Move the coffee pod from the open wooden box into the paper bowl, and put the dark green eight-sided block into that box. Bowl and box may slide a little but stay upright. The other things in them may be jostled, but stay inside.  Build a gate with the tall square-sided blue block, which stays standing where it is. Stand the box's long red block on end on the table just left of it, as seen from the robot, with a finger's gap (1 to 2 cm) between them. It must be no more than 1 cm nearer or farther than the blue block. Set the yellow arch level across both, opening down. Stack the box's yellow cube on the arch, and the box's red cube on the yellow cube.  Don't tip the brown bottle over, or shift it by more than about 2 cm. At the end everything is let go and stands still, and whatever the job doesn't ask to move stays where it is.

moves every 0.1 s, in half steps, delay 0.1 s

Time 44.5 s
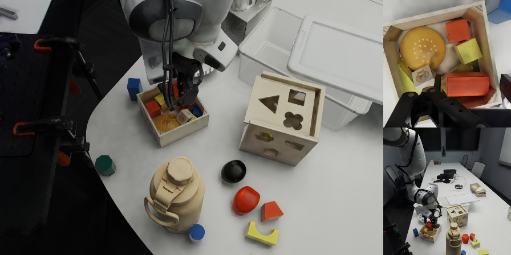C564 R491651350480598499479497598077e450488334

R497456479443574483500
R503462479432588477500
R507466478431598469462
R511470472433604463462
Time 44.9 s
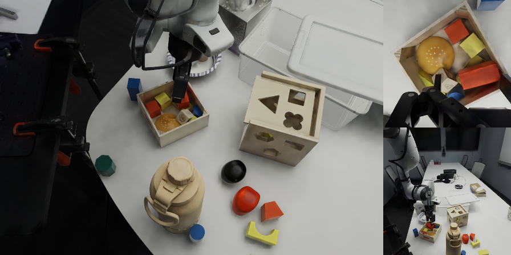C564 R492646348485597479520524595074e445483348

R512482471451604447464
R515494468467600431474
R509510471482594418483
R502522472489590411493
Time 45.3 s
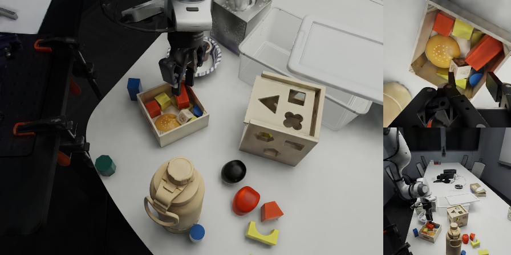C564 R496643345500594465572525565038e440485368

R496526477493578419500
R498524483493568427500
R501522486493548446500
R505518485493534461500
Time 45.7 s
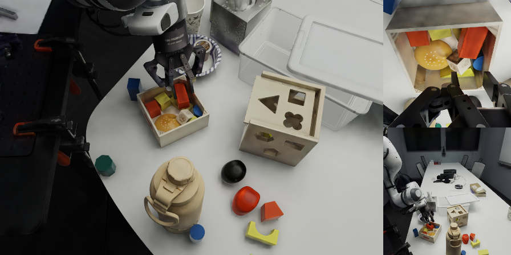C564 R495645344521589459594493533038e432493387

R506514482494520478500
R503508479495512488500
R503506482498506494500
R501504486
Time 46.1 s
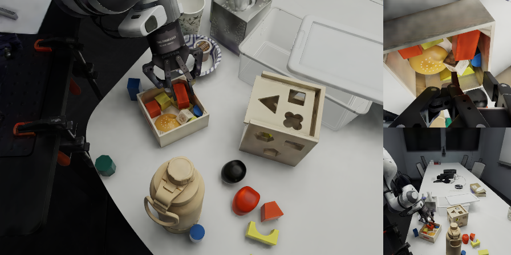C564 R496646343526586456595485526038e428500397

R499504490
R496506493
R496506493
R496506495
